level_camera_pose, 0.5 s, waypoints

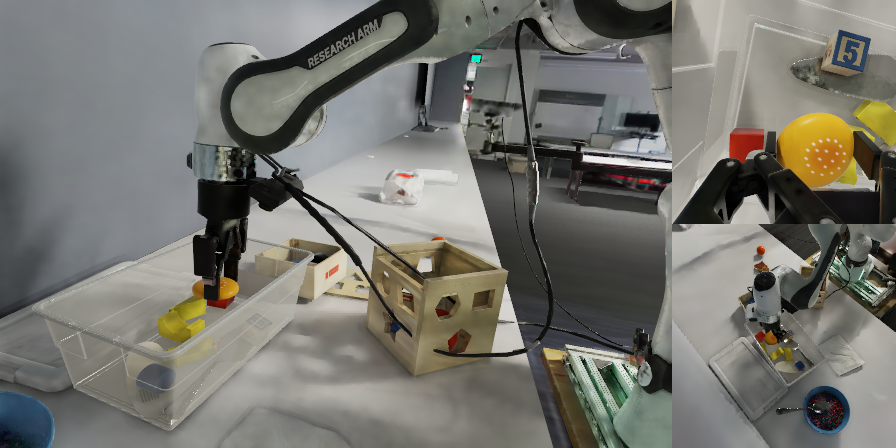R -155 289 588, -2 100 -5, -15 -5 -99, 66. Camera 357, 2 29 96, 100 -8 0
R461572397498600495485495401066

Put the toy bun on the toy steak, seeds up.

R475550412498600495485495401026
